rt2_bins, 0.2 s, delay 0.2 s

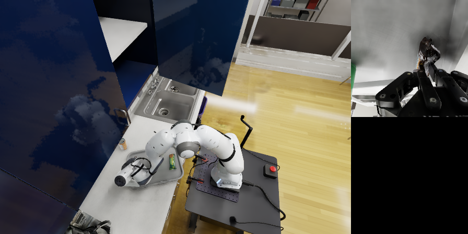R 642 126 23, 20 -62 -76, 95 31 0, 16. Camera 163 588 1287, 20 -61 -76, -95 -30 0

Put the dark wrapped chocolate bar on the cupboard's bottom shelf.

0 128 128 128 128 128 128 255
